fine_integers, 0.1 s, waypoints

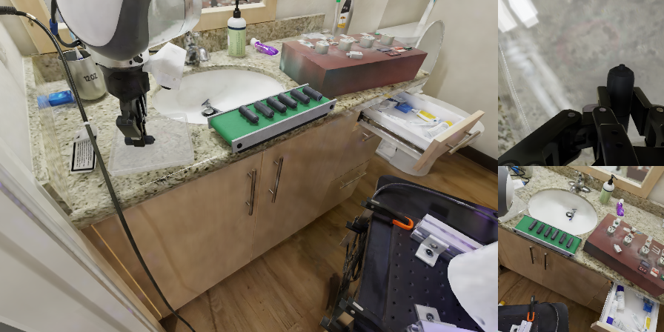R -40 699 21, -5 7 -100, -84 -55 0, 22. Camera -309 314 354, 65 30 -70, 45 -89 4
-3986,69947,2071,-27317,14731,1136,2156

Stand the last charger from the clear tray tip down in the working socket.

-3603,69654,3922,-27324,14827,1104,1
